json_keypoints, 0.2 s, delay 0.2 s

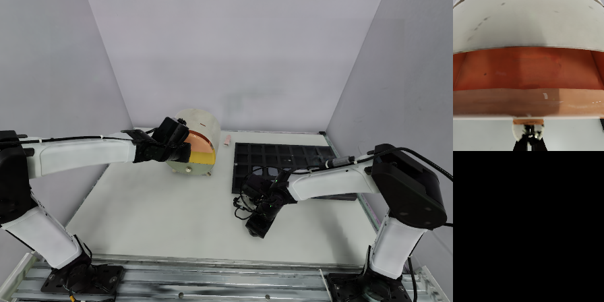R 180 -109 23, 9 14 -99, -84 54 0, 66. L 372 171 190, 76 -8 -65, -13 -99 -3, 7. Camera -174 2 672, 75 1 -66, 2 -100 2
{"right": {"points": [168.8, -126.0, 141.8, 216.2, -132.2, 23.5, 143.2, -85.9, 23.4]}, "left": {"points": [281.4, 180.5, 267.5, 370.6, 158.1, 189.3, 374.0, 184.4, 190.1]}}

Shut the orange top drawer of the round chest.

{"right": {"points": [168.8, -126.0, 141.8, 216.3, -132.3, 23.4, 142.7, -85.6, 23.5]}, "left": {"points": [287.8, 178.7, 287.9, 383.4, 155.8, 217.9, 386.2, 182.3, 218.1]}}
